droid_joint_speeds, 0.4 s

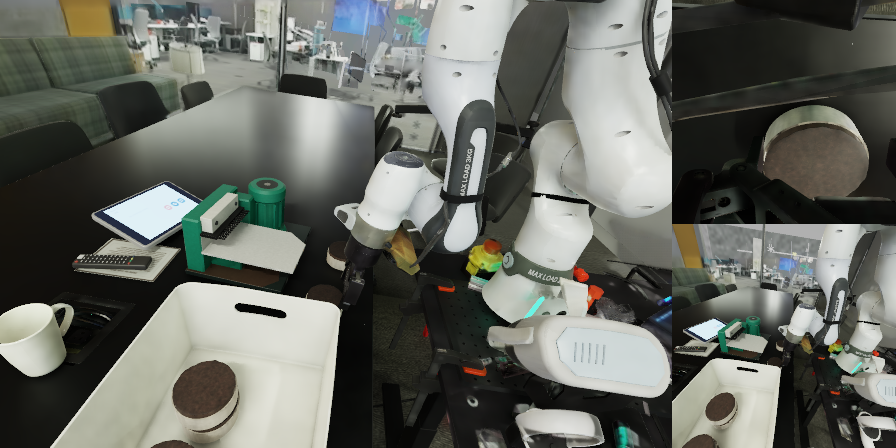R joints 9 22 -13 -162 -21 196 17, 380 -1 62, 17 0 -99, 0 100 0, 89. Camera 429 561 583, -1 -86 -52, -99 -6 13

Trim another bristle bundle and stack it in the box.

[0.00, 0.38, 0.03, 0.20, 0.02, 0.19, 0.03, 0.00]
